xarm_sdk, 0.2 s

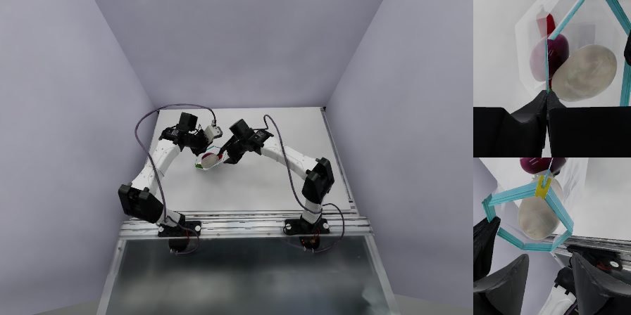R 281 86 210, 25 56 -79, -52 -61 -59, 44. L 322 175 208, 37 -42 -83, -86 -50 -13, 1. Camera -152 13 951, 50 1 -87, -1 -100 -2
right.set_servo_cartesian([280.5, 86.1, 209.6, -143.2, 8.1, -34.6])
right.set_gripper_position(420)
left.set_servo_cartesian([322.4, 175.4, 208.4, -170.9, -32.8, -64.9])
left.set_gripper_position(13)

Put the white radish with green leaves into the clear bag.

right.set_servo_cartesian([285.3, 89.1, 212.3, -141.7, 6.6, -34.9])
right.set_gripper_position(432)
left.set_servo_cartesian([322.4, 175.4, 208.4, -171.0, -32.8, -64.8])
left.set_gripper_position(0)
